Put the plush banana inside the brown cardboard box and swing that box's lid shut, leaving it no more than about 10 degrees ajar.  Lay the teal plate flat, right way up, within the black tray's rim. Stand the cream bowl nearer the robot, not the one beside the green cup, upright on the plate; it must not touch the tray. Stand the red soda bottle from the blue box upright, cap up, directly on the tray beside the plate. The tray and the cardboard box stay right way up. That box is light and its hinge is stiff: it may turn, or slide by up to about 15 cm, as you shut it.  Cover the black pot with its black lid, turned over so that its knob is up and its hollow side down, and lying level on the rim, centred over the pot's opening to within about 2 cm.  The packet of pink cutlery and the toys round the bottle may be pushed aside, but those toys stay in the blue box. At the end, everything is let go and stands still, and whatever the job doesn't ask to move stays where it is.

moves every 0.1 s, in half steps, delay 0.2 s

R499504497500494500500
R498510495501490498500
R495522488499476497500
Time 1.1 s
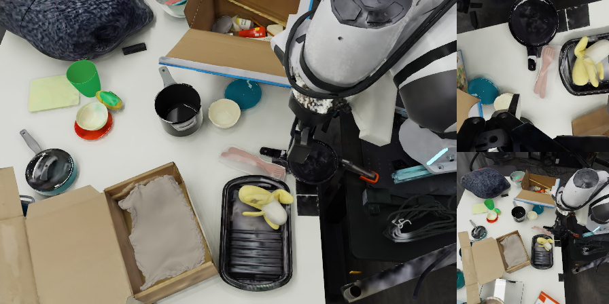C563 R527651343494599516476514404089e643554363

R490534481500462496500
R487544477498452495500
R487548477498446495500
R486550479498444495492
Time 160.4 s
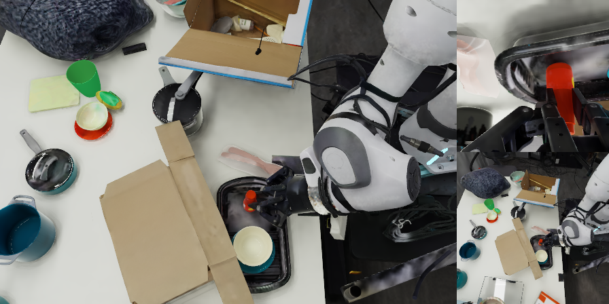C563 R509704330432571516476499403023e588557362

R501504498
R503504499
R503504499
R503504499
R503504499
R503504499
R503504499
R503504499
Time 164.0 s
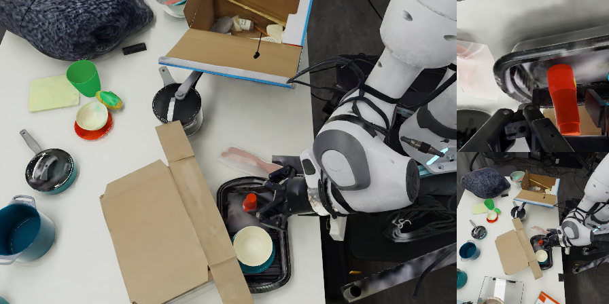C563 R509705330432571516476499403051e587557361

R506494497
R514486494
R532462495
R550440495
R558416506
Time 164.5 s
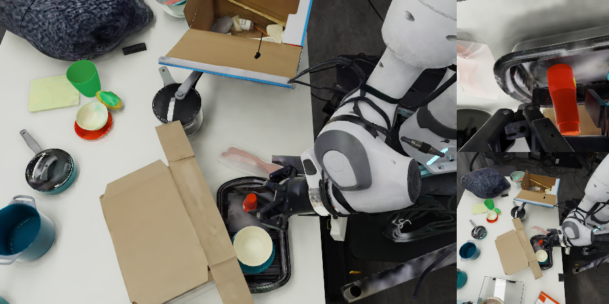C563 R510704329431571517476499403051e589557361

R559400521
R547406530
R537418533
R524446527
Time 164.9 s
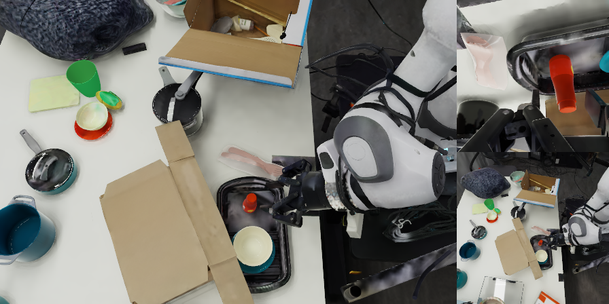C563 R516695330432571517475499403051e602553362

R515470519
R508488511
R504498505498500495500
hold
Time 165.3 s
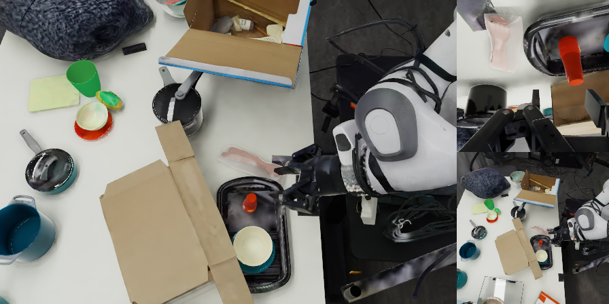C563 R520687333430569517475499403051e616550365

hold
hold
R497500496
R497500496
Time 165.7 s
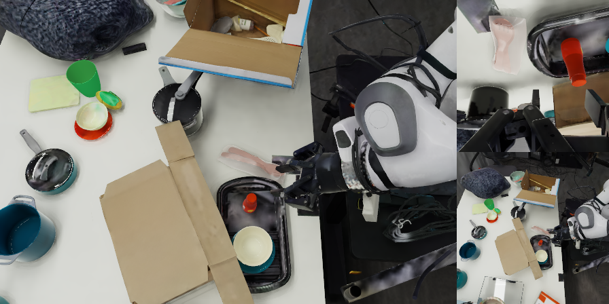C563 R520687334432571517475499403051e618550365

R496500495
R496500495
R496500495
R497500496
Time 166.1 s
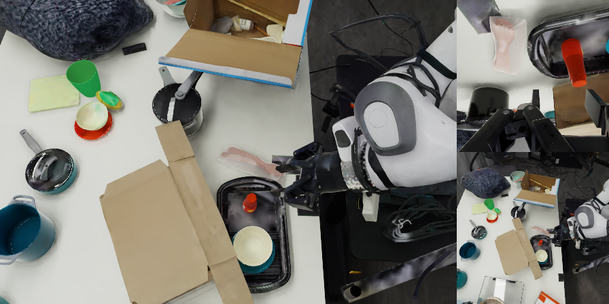C563 R520687334432571517475499403051e618550365

hold
hold
hold
hold
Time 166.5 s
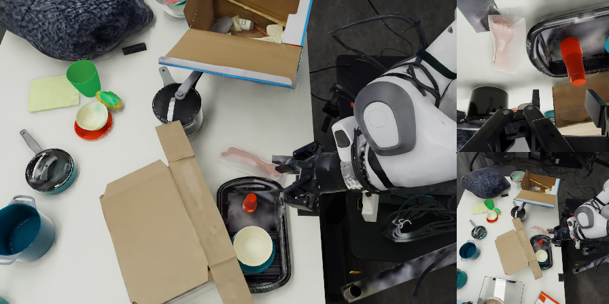C563 R520686334432571517475499403051e618550365

hold
hold
hold
hold
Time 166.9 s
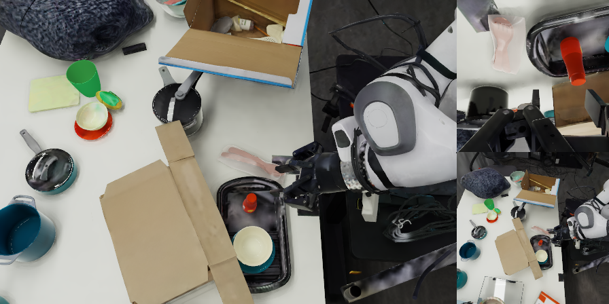C563 R520686334432571517475499403051e618550365

done
